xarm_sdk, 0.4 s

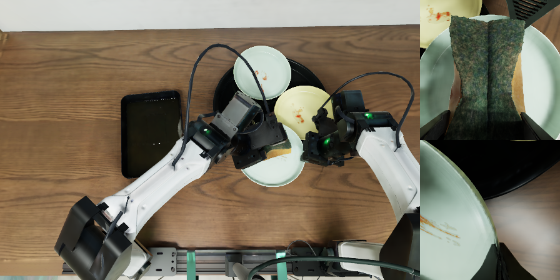R 259 -190 100, 2 32 -95, -16 -93 -32, 3. L 267 -62 163, 15 -58 -80, -96 -27 1, 49. Camera 37 44 866, 34 2 -94, 0 -100 -2
right.set_servo_cartesian([259.1, -189.9, 100.2, -161.2, 1.9, -9.1])
right.set_gripper_position(25)
left.set_servo_cartesian([267.2, -62.4, 163.3, 179.4, -36.8, -74.3])
left.set_gripper_position(429)

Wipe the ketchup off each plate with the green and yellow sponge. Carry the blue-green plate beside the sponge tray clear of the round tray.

right.set_servo_cartesian([261.6, -189.8, 102.6, -161.1, 1.3, -9.1])
right.set_gripper_position(0)
left.set_servo_cartesian([269.2, -62.7, 161.3, 179.4, -36.6, -74.1])
left.set_gripper_position(40)
